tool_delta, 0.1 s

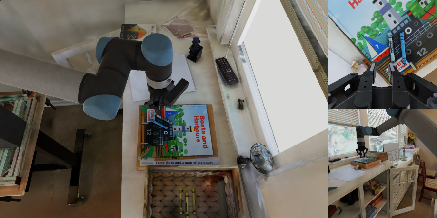R -19 674 363, 0 100 0, -62 0 -79, 23. Camera 800, -1 89 45, 100 1 0

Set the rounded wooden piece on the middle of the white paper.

R456449498500500541501
